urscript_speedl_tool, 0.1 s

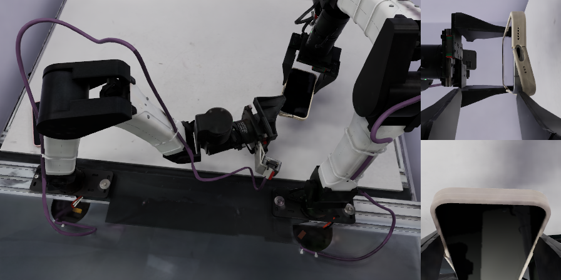R 235 576 419, -5 100 -4, 94 4 -34, 75. L 161 549 329, 95 5 32, -4 100 -3, 51. Camera 699, 0 91 41, 100 0 0

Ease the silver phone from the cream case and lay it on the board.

speedl(in_tool([-0.001, 0.005, 0.003, 0.00, 0.00, 0.00]), a=5) # right
rq_move(160) # right
speedl(in_tool([0.000, 0.000, 0.000, 0.00, 0.00, 0.00]), a=5) # left
rq_move(116) # left
